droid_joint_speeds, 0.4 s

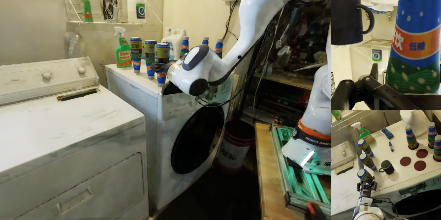R joints -1 14 16 -126 -119 106 143, 688 -29 118, 74 -67 1, 67 74 0, 85. Camera 330 718 308, 35 -80 -49, -91 -42 4

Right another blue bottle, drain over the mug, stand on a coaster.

[0.01, -0.05, -0.01, -0.01, 0.03, 0.05, -0.03, 0.70]
